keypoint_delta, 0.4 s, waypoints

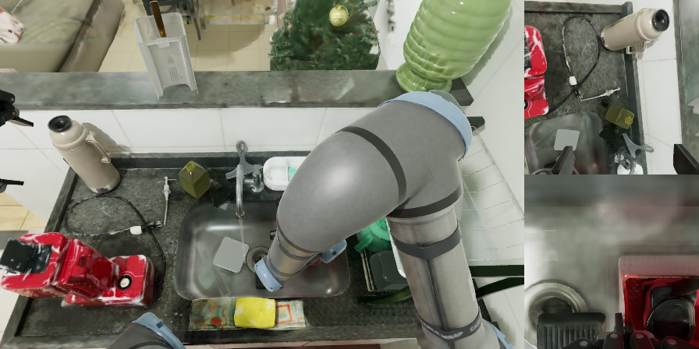R 99 960 358, 0 100 0, 100 0 3, 4. L -360 365 275, -1 89 46, 9 -45 89, 87. Camera 901, 1 84 55, 100 -1 0

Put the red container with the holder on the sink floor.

R499506501504500499495500499 L500500500500498505499503497
